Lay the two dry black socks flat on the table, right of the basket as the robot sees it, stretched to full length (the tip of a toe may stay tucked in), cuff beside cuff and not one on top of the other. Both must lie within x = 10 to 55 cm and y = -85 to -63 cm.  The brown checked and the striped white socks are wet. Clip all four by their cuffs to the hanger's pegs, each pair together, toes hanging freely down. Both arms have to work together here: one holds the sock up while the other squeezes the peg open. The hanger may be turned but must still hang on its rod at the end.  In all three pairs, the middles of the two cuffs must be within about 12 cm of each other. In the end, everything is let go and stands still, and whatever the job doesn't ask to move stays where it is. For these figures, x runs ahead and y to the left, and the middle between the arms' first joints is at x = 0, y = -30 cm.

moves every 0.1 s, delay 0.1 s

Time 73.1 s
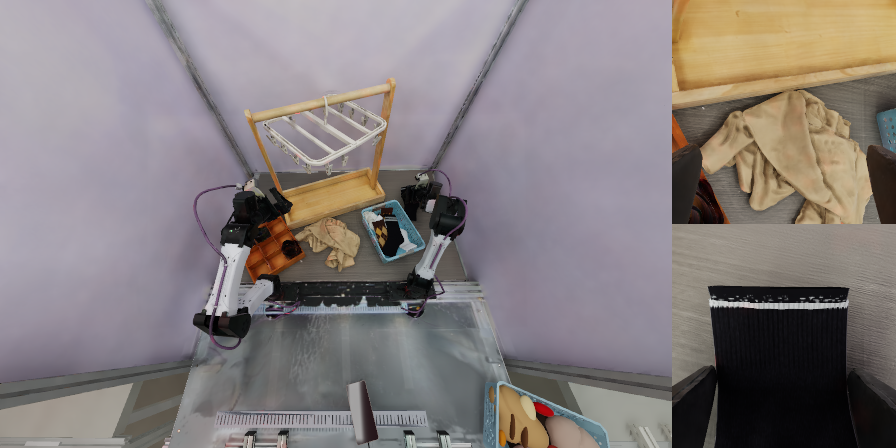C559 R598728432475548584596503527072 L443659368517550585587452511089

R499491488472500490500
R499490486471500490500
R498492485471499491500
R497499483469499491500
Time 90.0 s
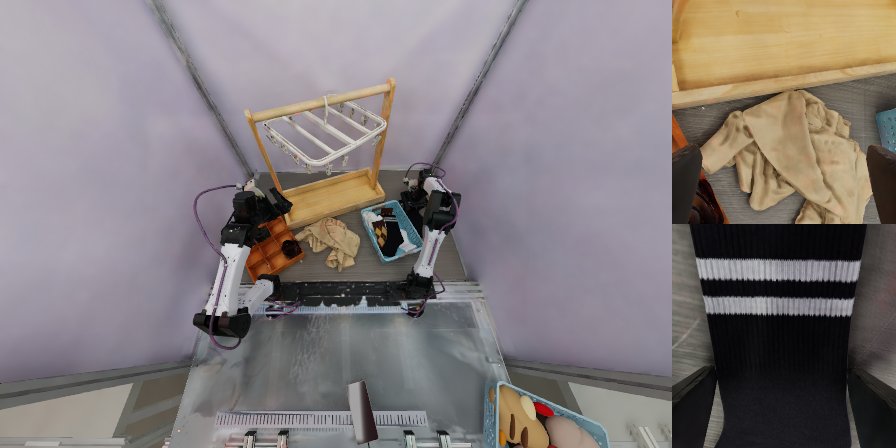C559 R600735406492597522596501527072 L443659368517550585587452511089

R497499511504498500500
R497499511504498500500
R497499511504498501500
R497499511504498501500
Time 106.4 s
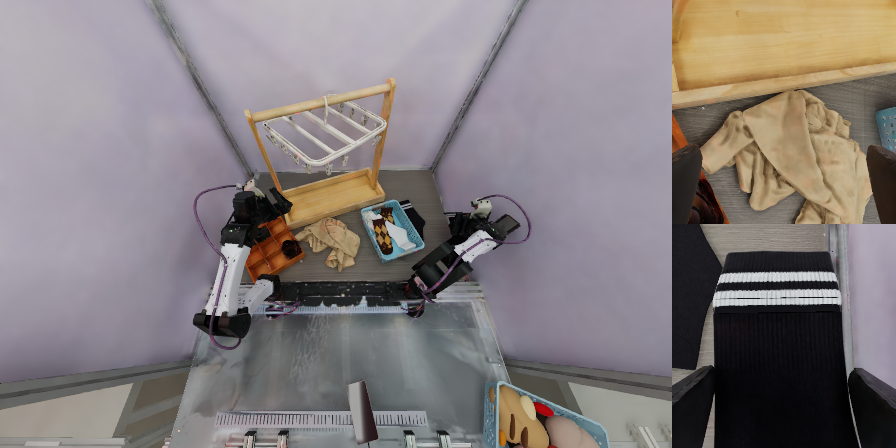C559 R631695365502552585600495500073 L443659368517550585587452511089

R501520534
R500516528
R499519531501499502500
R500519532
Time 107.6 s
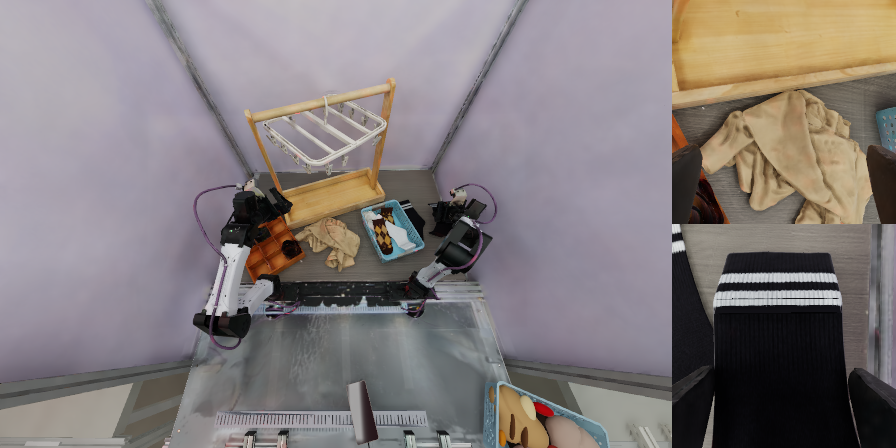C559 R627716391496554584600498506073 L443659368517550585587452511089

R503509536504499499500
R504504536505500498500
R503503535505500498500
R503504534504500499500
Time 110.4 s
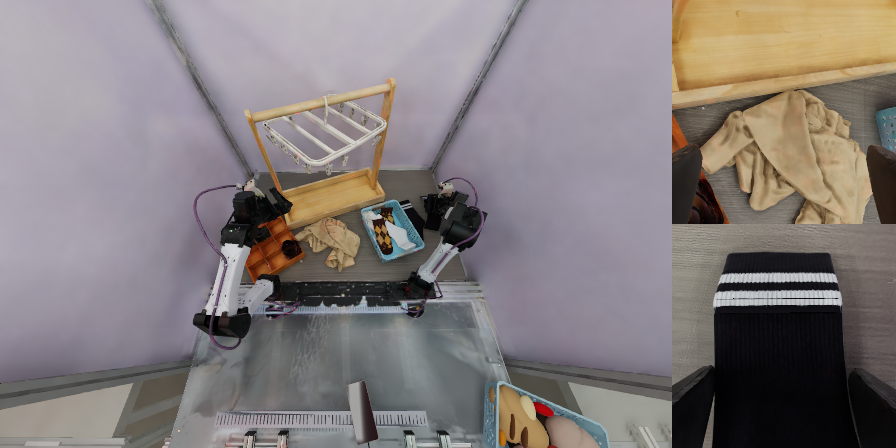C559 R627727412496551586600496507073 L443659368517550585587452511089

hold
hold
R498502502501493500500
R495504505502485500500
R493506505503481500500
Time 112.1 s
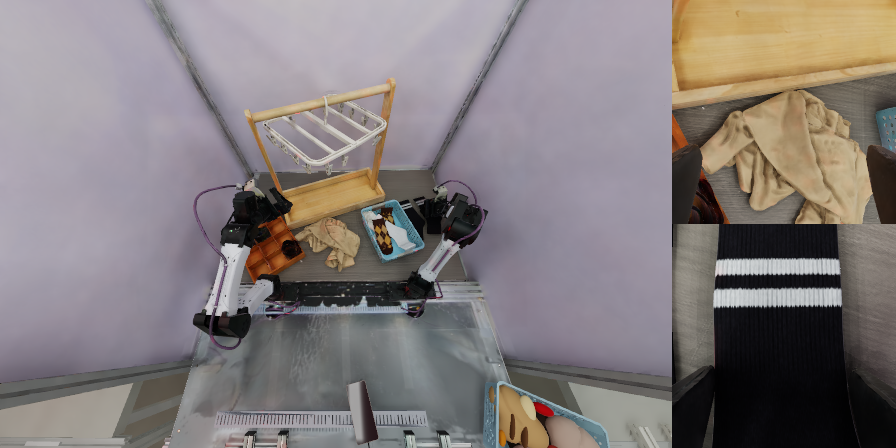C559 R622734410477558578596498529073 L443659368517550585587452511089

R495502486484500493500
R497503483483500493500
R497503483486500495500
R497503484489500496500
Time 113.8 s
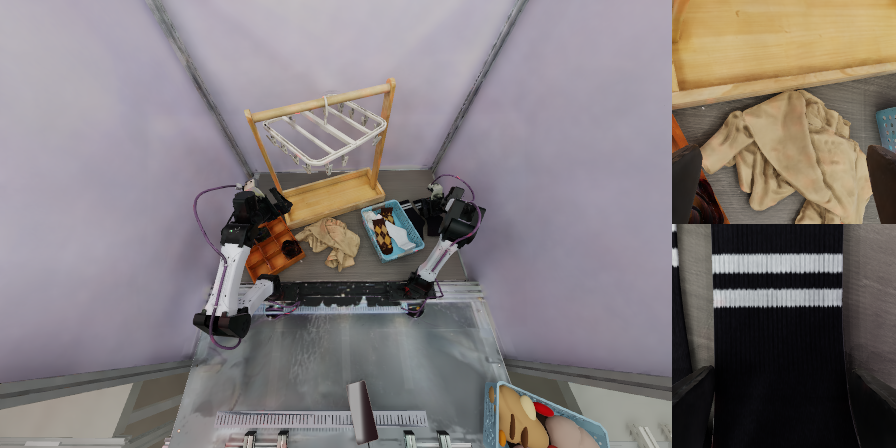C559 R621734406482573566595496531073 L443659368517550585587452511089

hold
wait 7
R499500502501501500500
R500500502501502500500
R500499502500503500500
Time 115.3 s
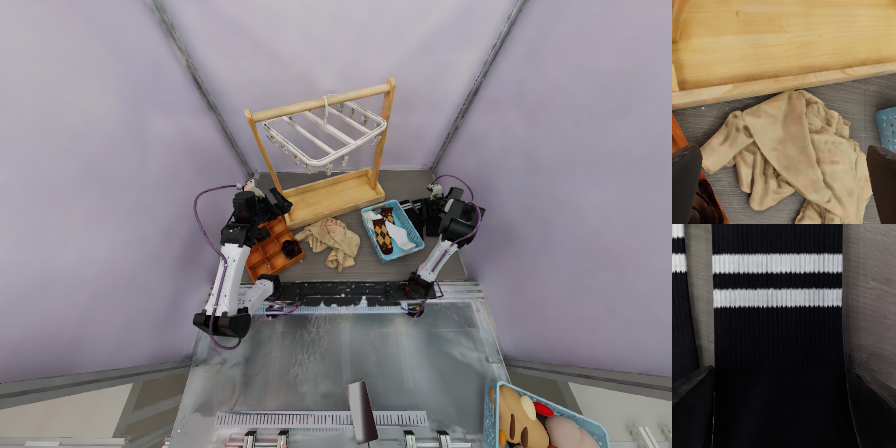C559 R620734406482572567596497529076 L443659368517550585587452511089

R503499501
R502499500
R503499501
R503499501
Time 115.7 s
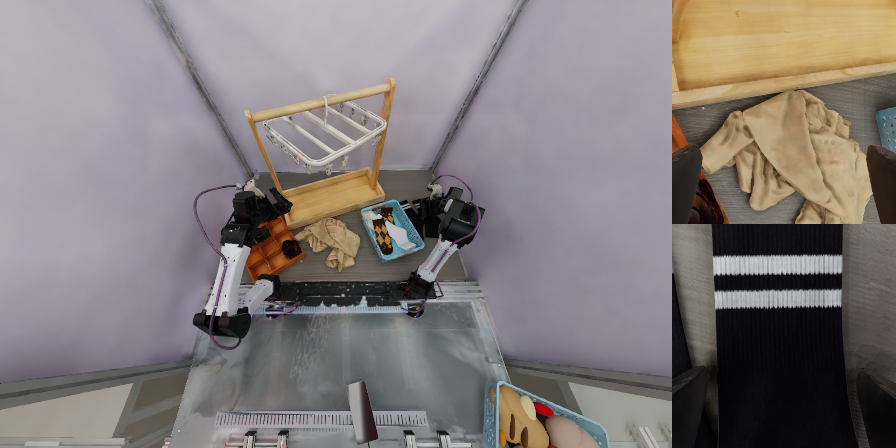C559 R620734406483573567596497528081 L443659368517550585587452511089

R503499501
R503493500
R503487501
R503478500499500499500
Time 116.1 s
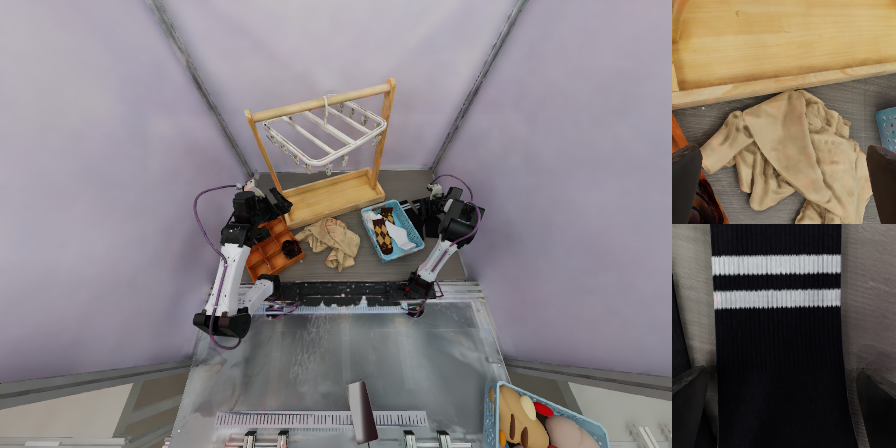C559 R620734406484573566596496527081 L443659368517550585587452511089

R502469499
R505465496494500499494
R508465494490501498494
R509472489485501498489
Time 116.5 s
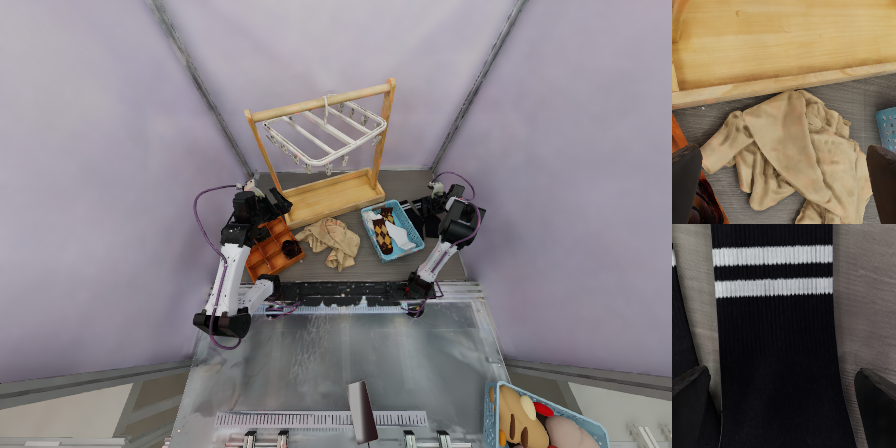C559 R621729405486576564596496526078 L443659368517550585587452511089

R506482483482501498489
R503490479481500499489
R500498482484499501489
R500503483485499501489
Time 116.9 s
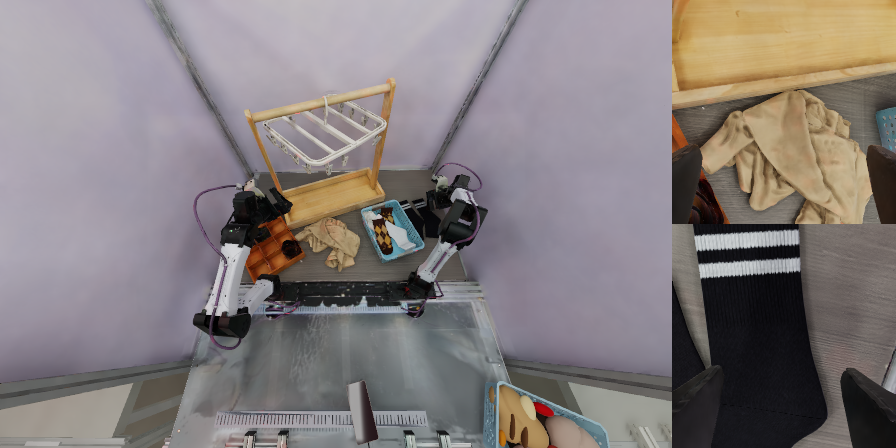C559 R625721403492584554597494524062 L443659368517550585587452511089

R500506485486499502489
R501505486486500501489
R501501487486500501489
R502500488487500501490
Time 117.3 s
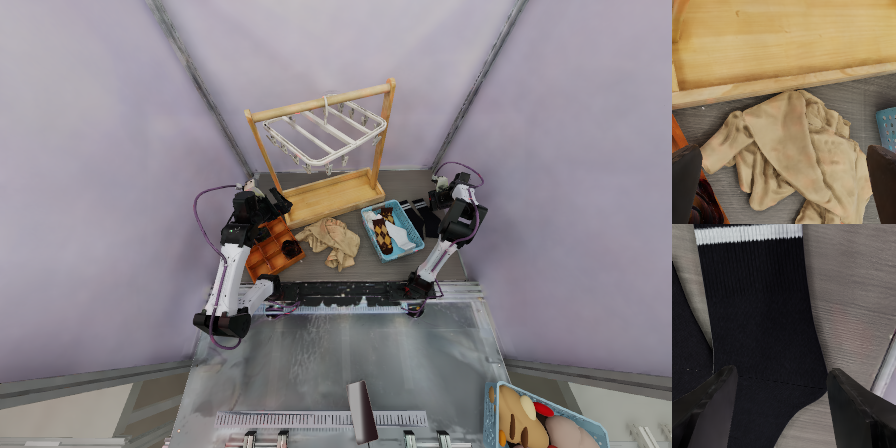C559 R626721399493589546597496523048 L443659368517550585587452511089

R500501490490499502494
R499504492492499502500
R497505493494498503500
R498504497496498502500
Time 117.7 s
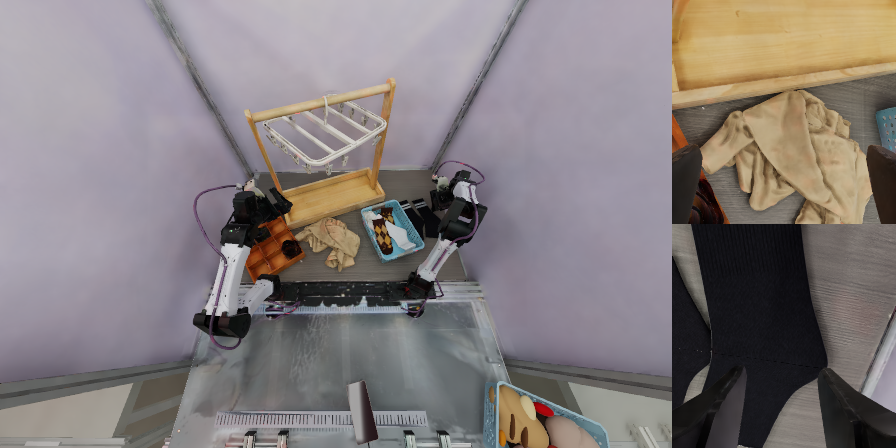C559 R626720397494592539597497523040 L443659368517550585587452511089

R498503499497498502500
R498502500498498502500
R498502500498498502500
R498501500
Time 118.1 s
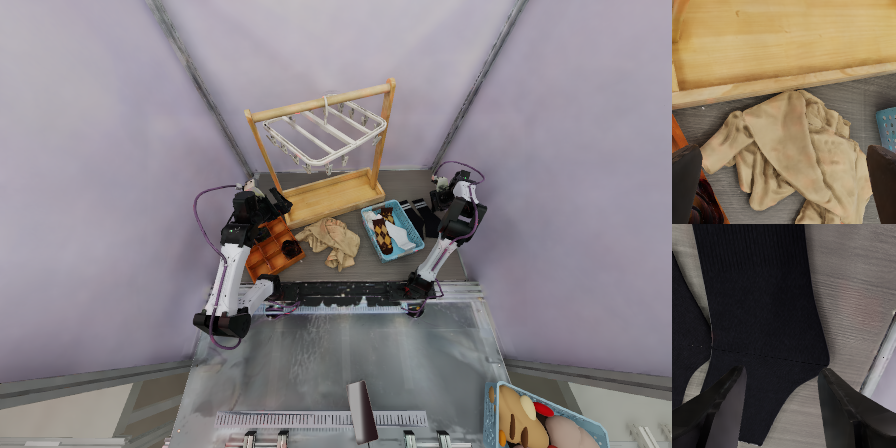C559 R626721397494593537597497523040 L443659368517550585587452511089

R498500500
R498499501
R498500500
R498500501
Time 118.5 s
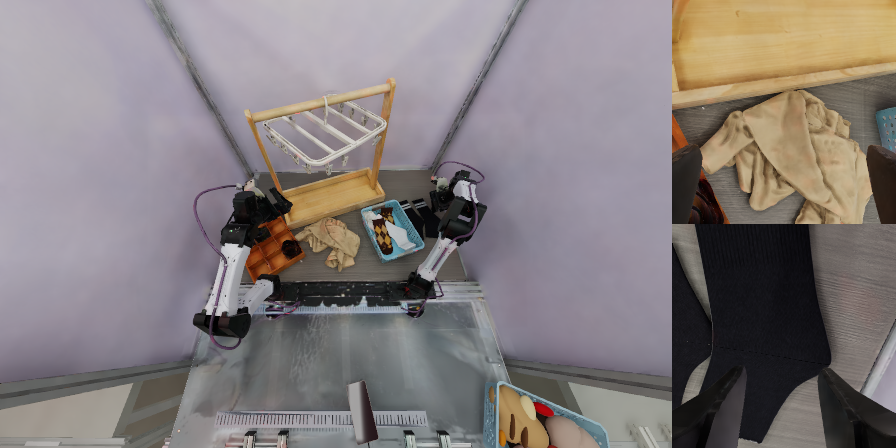C559 R626721396492593535597499525040 L443659368517550585587452511089

hold
hold
hold
hold
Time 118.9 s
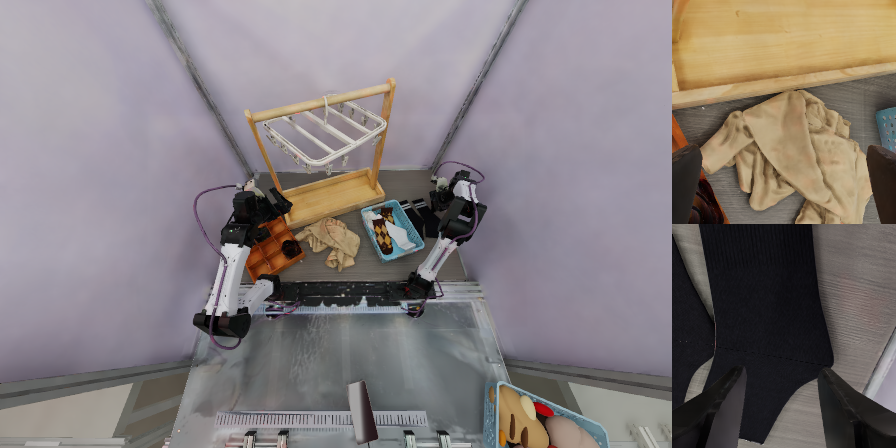C559 R626721396492593536597499525040 L443659368517550585587452511089

hold
R488497509502494503494
R475495517503487506494
R475495517503487506491
R469495520503484508489
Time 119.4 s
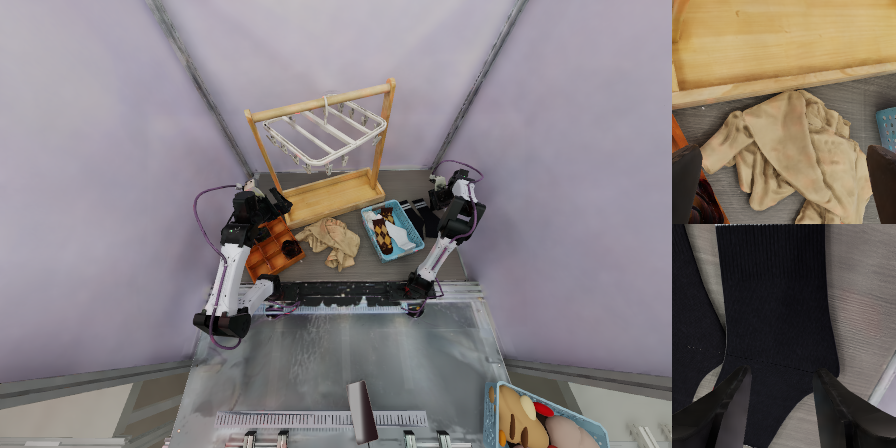C559 R623720400487592537595501530034 L443659368517550585587452511089

R466495518503482509489
R473496514502485508491
R468497514502484508489
R464498514502483509489
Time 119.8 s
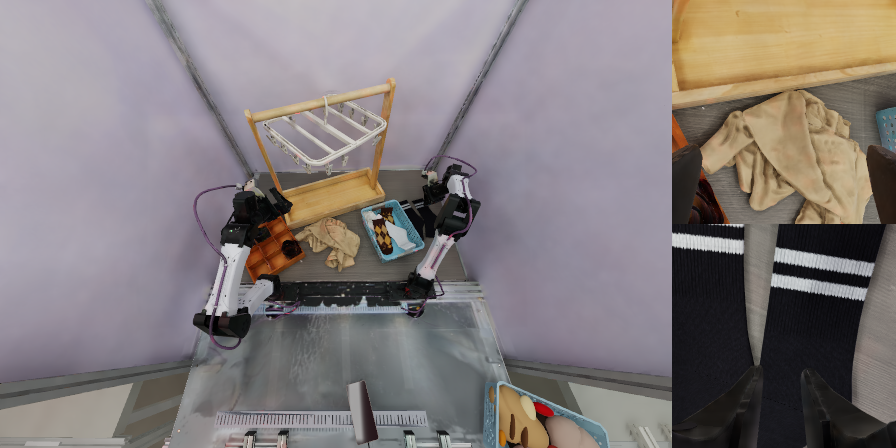C559 R613719407474589538588506547018 L443659368517550585587452511089

R470499511502486507492
R465502512502486508495
R462504510501486508500
R469503510501488507500
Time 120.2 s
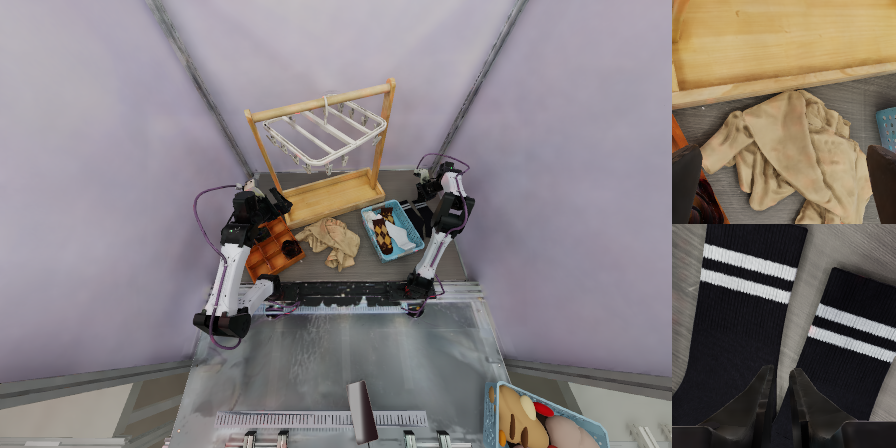C559 R603719412463586536580510559006 L443659368517550585587452511089

R465505511502488507500
R463506509502488507500
R467506508502490506500
R469506510502490506495
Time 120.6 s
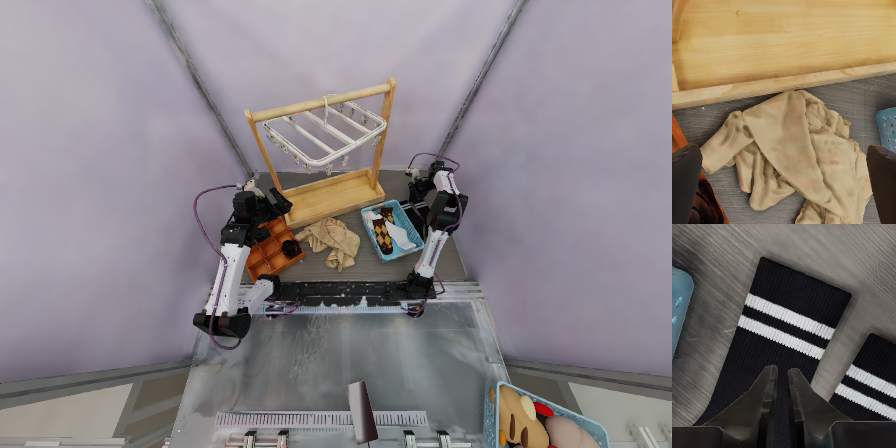C559 R592721415454583532572513568006 L443659368517550585587452511089

R474505511503492505495
R478504511503493504500
R481503509503494504500
R484502510503495503500
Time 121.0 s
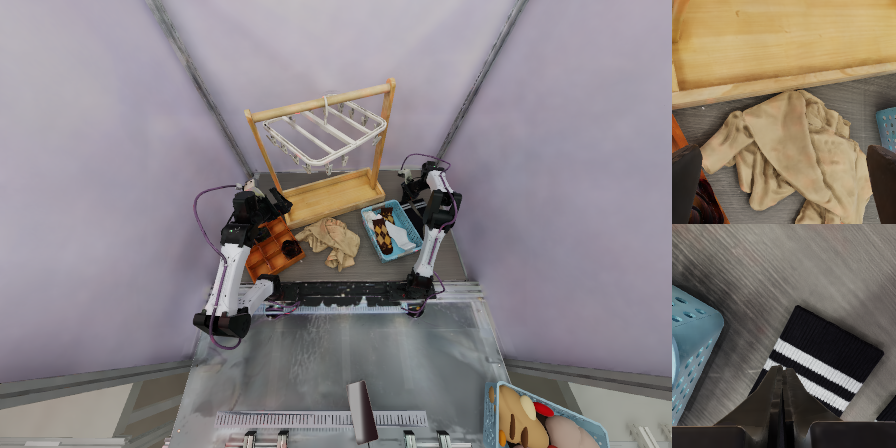C559 R584723417449581528566516574000 L443659368517550585587452511089

R490501509503496503500
R494502507503498502500
R496504505502499502500
R495507504
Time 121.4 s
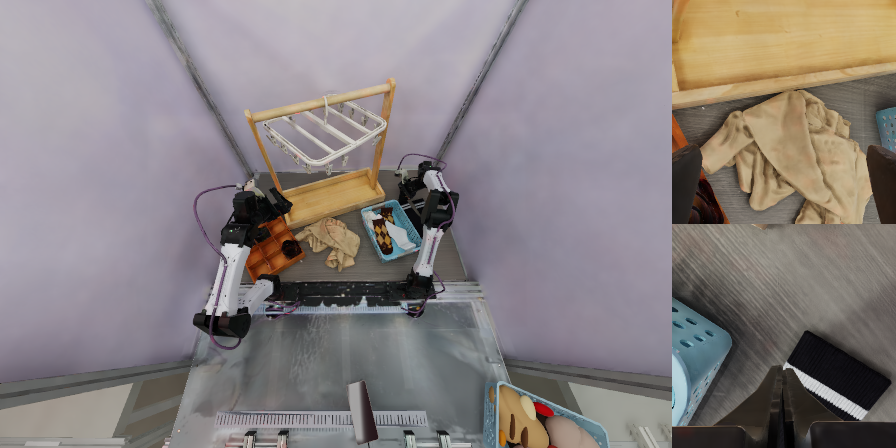C559 R582724418448580528564516575000 L443659368517550585587452511089

R494509503
R493512502
R494513499
R495512498
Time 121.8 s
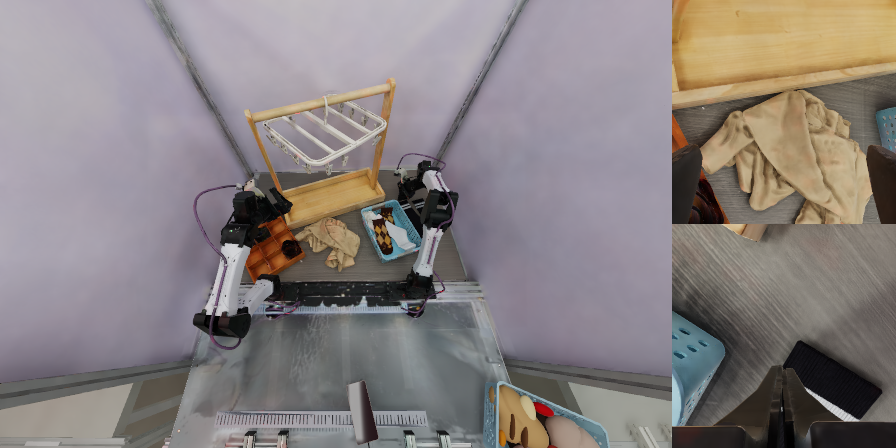C559 R581724420448580530563513576000 L443659368517550585587452511089

R497510498
R497509498
R497508497
R497508497
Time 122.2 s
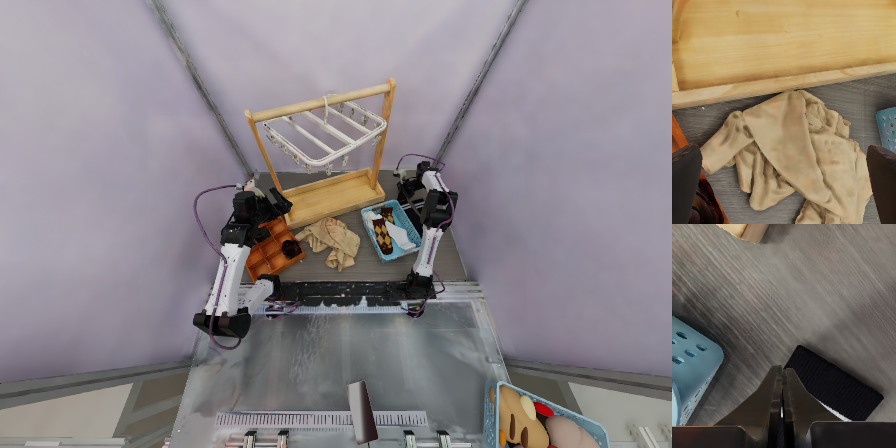C559 R581725420447580530563513577000 L443659368517550585587452511089

R497507497
R498505498
R499502499
hold
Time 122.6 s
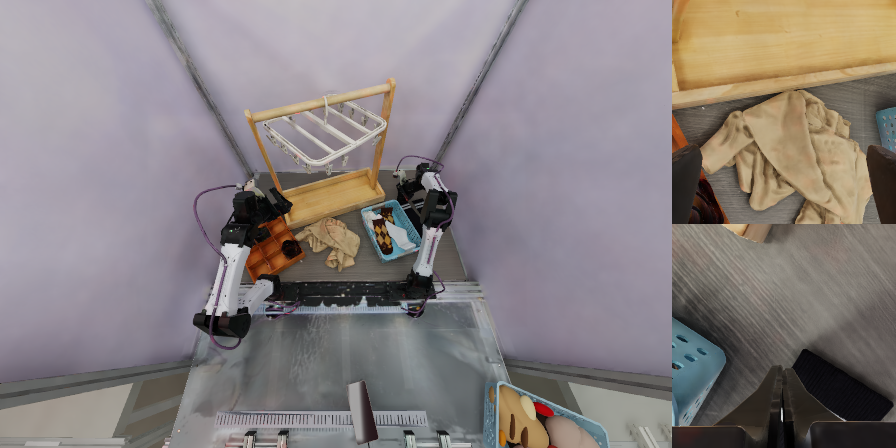C559 R580727419446579529563515576000 L443659368517550585587452511089

hold
hold
R497505501
R495512501
R493517501
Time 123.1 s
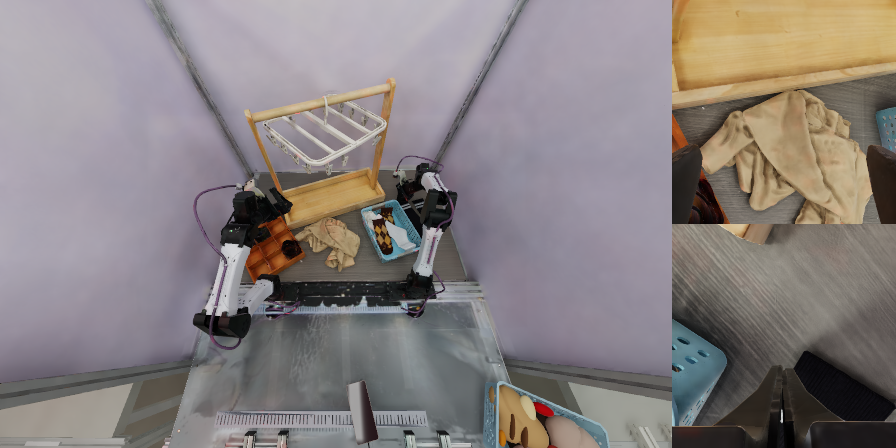C559 R579728419446579529563516576000 L443659368517550585587452511089

R493520501
R496517503
R499514504
R502507504
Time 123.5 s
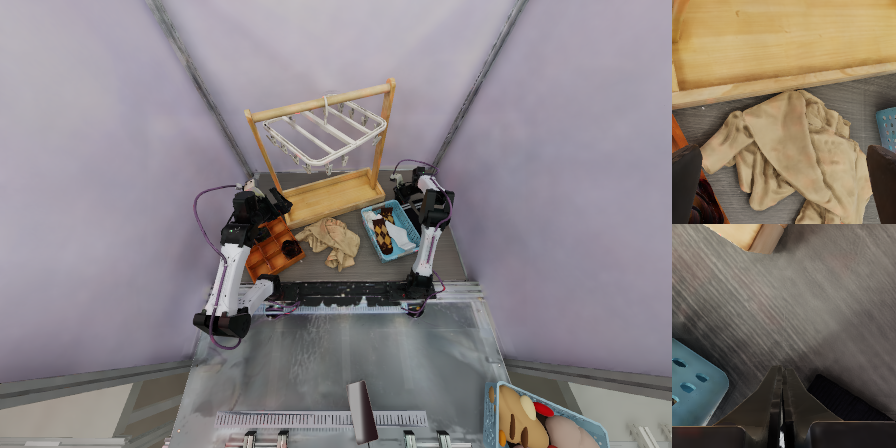C559 R577734419446579527563517576000 L443659368517550585587452511089

R503503503
R505501503
R508501503
R511501504
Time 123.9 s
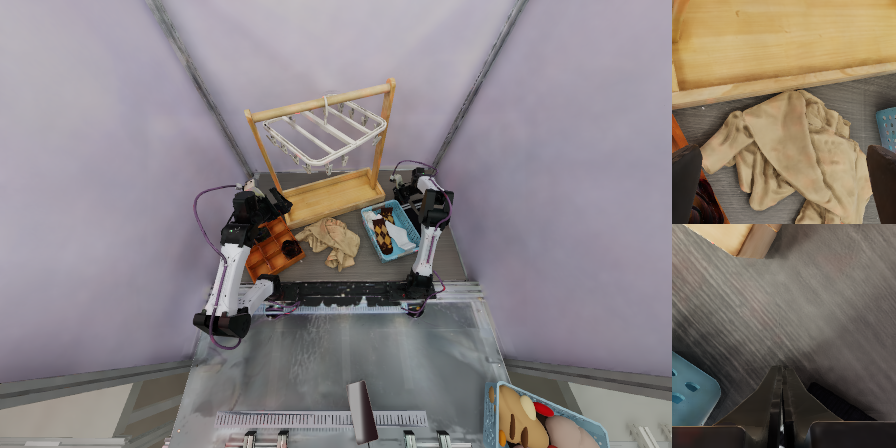C559 R577735419446579528563516576000 L443659368517550585587452511089

R513500505
R514500505
R515500504
R517500504
R518500504
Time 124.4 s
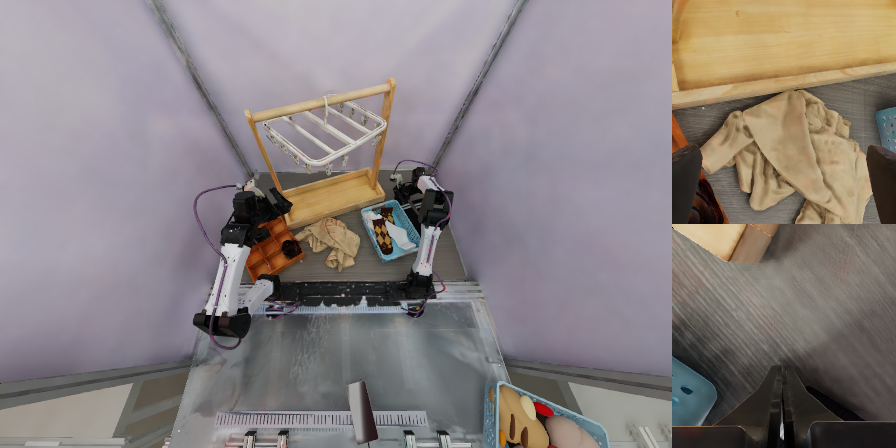C559 R577735420444578528563517576000 L443659368517550585587452511089

R517500503501499497500
R515500502501499497500
R514500501501499497500
R513501501500500497500
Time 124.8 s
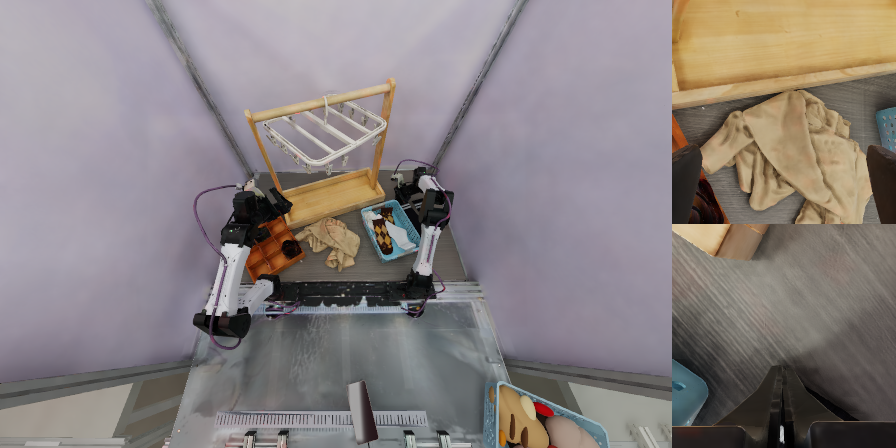C559 R578735421444578528562517577000 L443659368517550585587452511089

R513500501500500497500
R512500501500501497500
R510500500500500497500
R505501499
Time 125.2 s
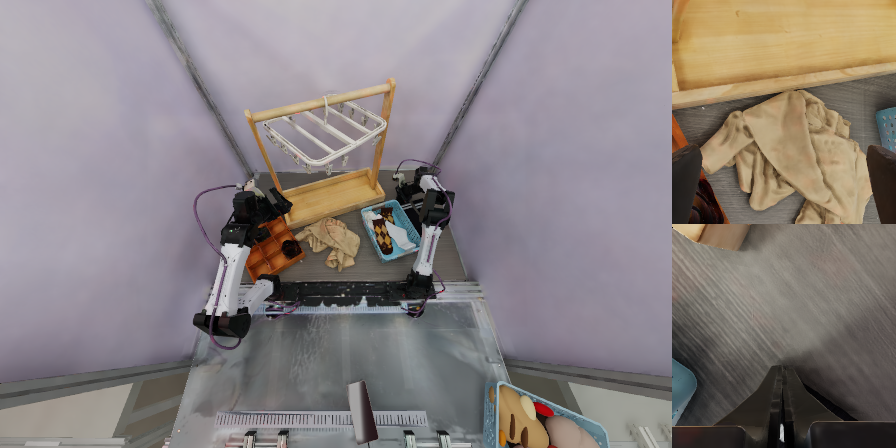C559 R581735421444578528562516577000 L443659368517550585587452511089

R502500499
hold
hold
hold
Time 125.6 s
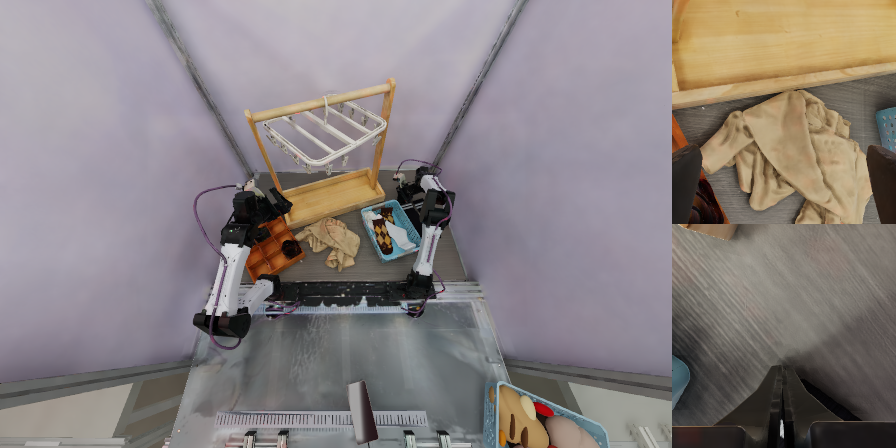C559 R582735421445579528562515577000 L443659368517550585587452511089

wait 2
R499488501500501500506
R498476502500502500506
R500454501501507500516
R501435500504512502515
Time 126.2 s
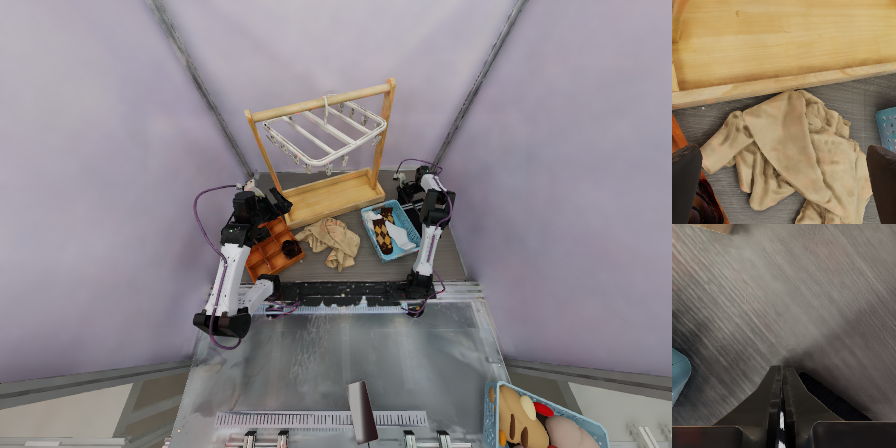C559 R583733421447580528563515576003 L443659368517550585587452511089

R500423493505516502525
R498412490508518502515
R489428478507517503522
R483451468505516503512
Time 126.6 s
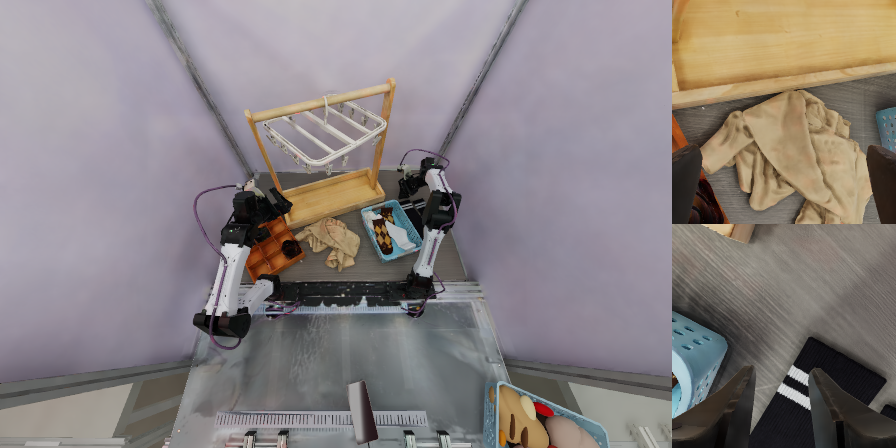C559 R583712418452579539573511567033 L443659368517550585587452511089

R481473467503515504509
R478482470505514503512
R474481475508513502512
R472478474510512502508
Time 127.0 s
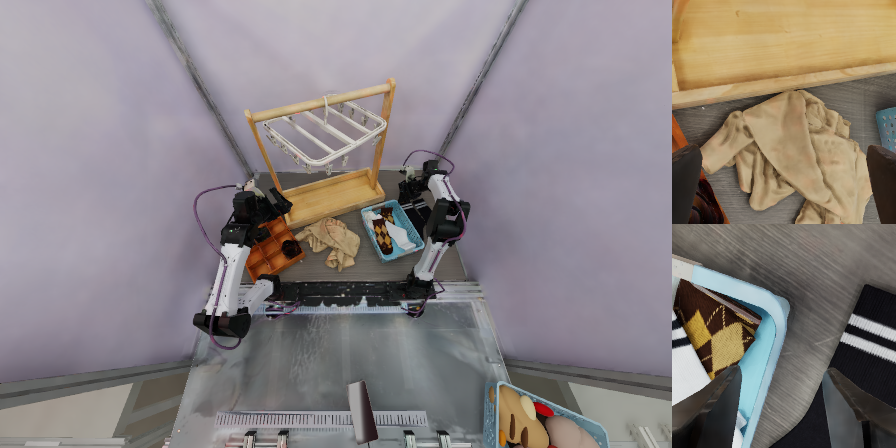C559 R578709403457580541581515556052 L443659368517550585587452511089

R473474475511512502512
R475474476512513502512
R475478474511514502509
R475481473510514502512
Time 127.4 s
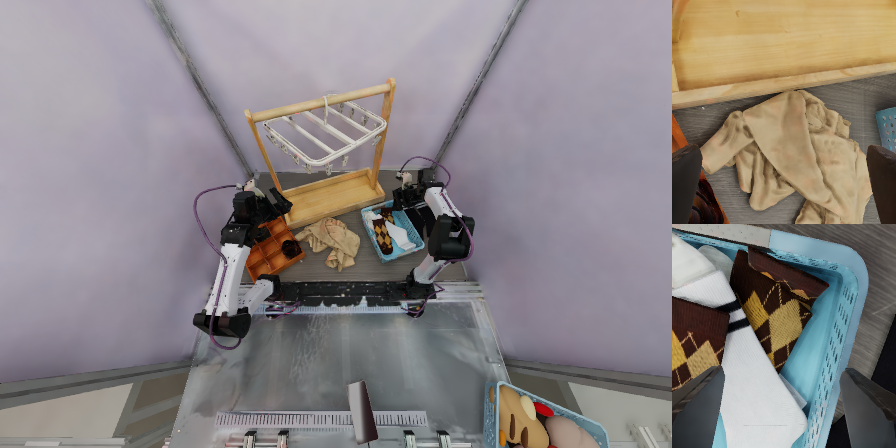C559 R572705393462579548586512549064 L443659368517550585587452511089

R475482473510514502512
R476482473509514503508
R476486472509514503510
R476490471509515503510
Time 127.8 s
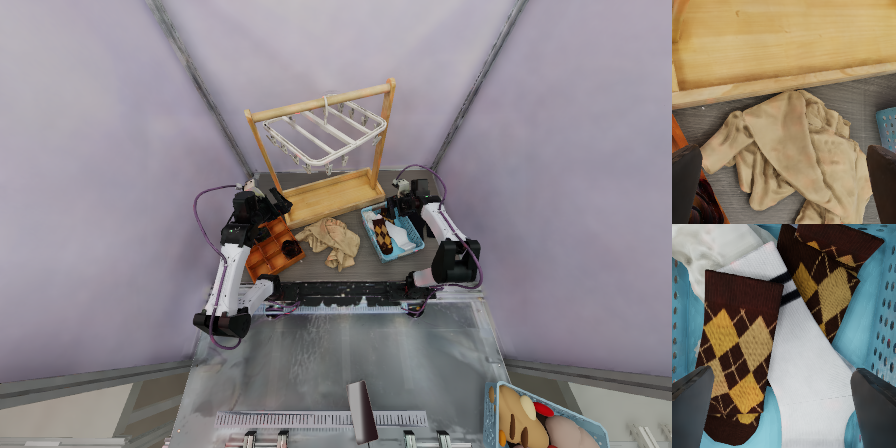C559 R564702381468577555591509540077 L443659368517550585587452511089

R482494481508512503507
R488506492507510503500
R493517503506508503500
R494518506505506503500
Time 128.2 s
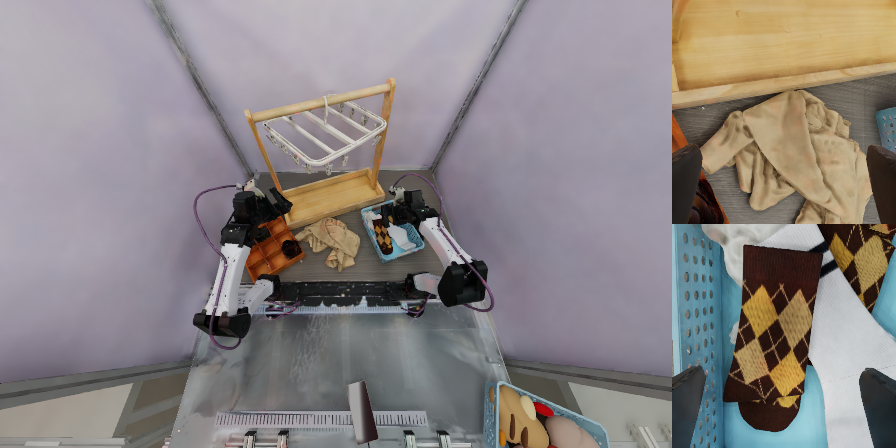C559 R559704371474576560594508532085 L443659368517550585587452511089

R492516508506504503500
R492510513508502504500
R492513512508501504500
R492512511507501503500
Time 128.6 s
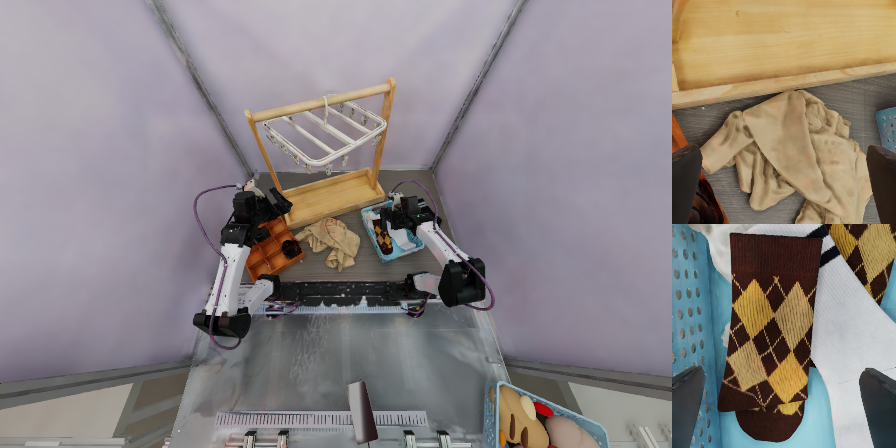C559 R559710371475576560595508530085 L443659368517550585587452511089

R492508511507501503500
R492505511507500503500
R493504510507500504500
R493505509506500504500
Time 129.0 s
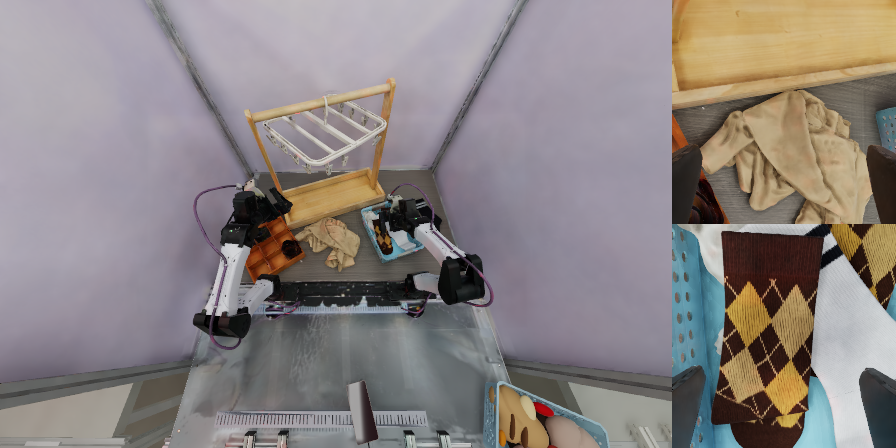C559 R559714371475576560595508529085 L443659368517550585587452511089

R493506508506500503500
R494505508506500503500
R494503508506500503500
R493500508506500503500
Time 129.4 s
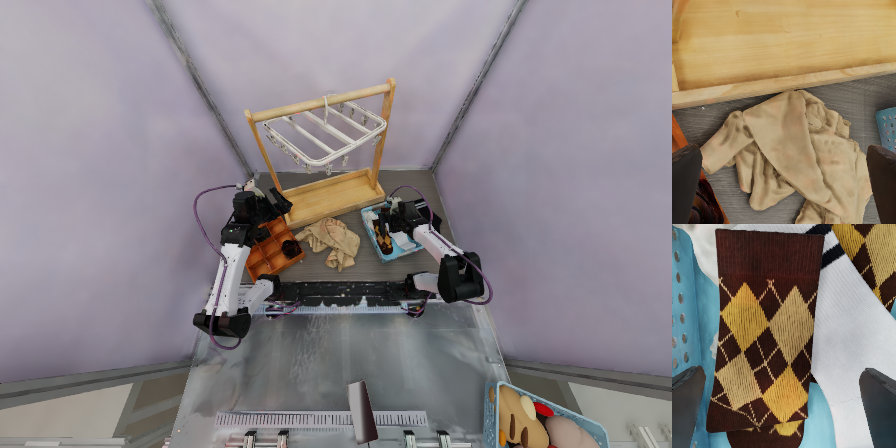C559 R559717371475576560595508529085 L443659368517550585587452511089

R493497508506500503500
R494497507506500503500
R494497506505500503500
R494497506505500503500
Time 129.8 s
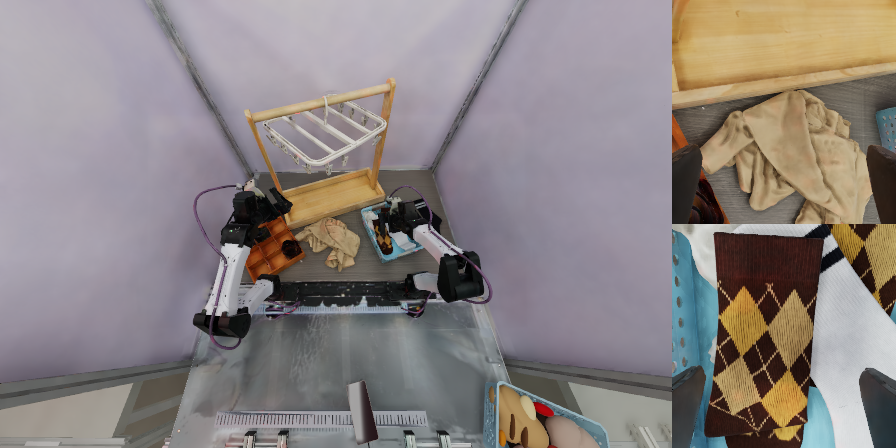C559 R559717372475575561595508529085 L443659368517550585587452511089

R494496506505500503500
R495495506505500503500
R497495505504500502500
R498496503
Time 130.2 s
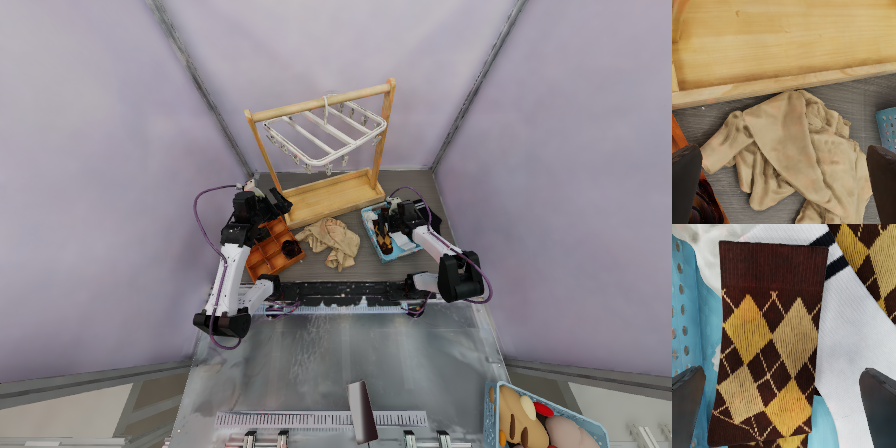C559 R558718373474573563595508529085 L443659368517550585587452511089

R499496501
R500498500
hold
R501501498
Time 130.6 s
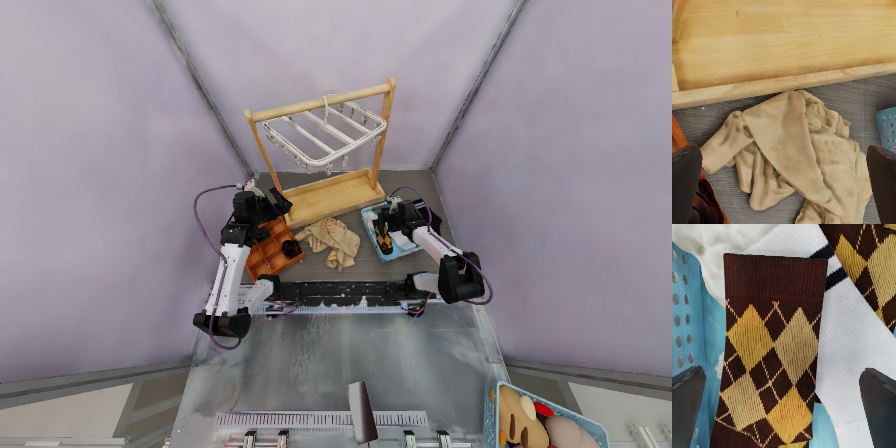C559 R557716374474571565595508529085 L443659368517550585587452511089

R501502498
R501502498
R501501499
R500501499
hold
R498507502501498499500
R495512503503496499500
R493515505505495498500
R493512506505495498500
R493507509506495498500
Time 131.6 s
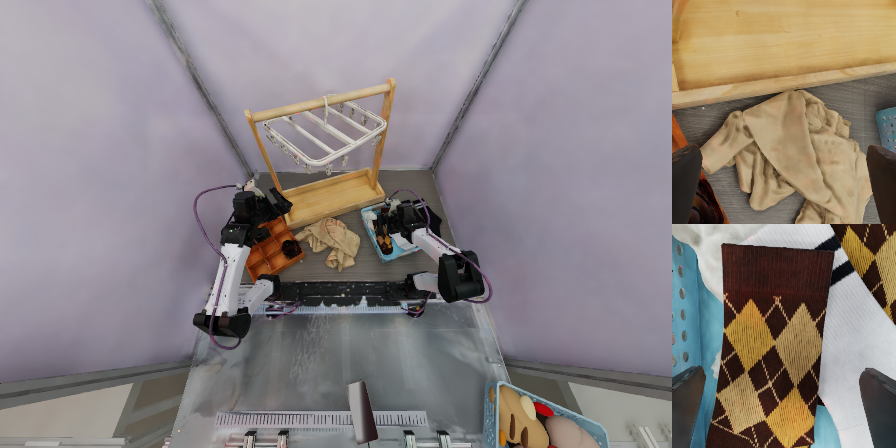C559 R556721373473571565595508532085 L443659368517550585587452511089

R495504511507496499500
R495506510506496499500
R495508508505496498500
R494508508505496498500
